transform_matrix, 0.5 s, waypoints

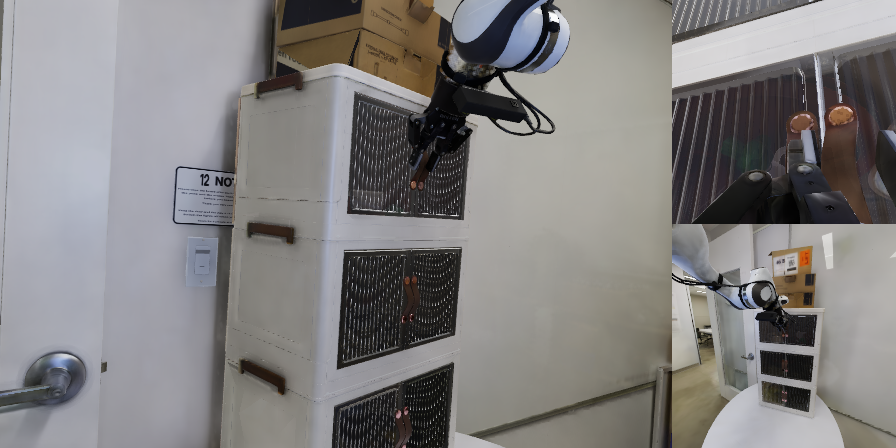R 779 -70 684, 56 -8 -82, 15 99 0, 35. Camera 147 559 582, 82 -57 -3, -57 -82 6
matrix: -0.815 0.148 0.560 0.779 0.123 0.989 -0.083 -0.070 -0.566 0.001 -0.824 0.684; gripper: 0.035

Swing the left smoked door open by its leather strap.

matrix: -0.813 0.136 0.567 0.786 0.109 0.991 -0.082 -0.075 -0.573 -0.005 -0.820 0.685; gripper: 0.000
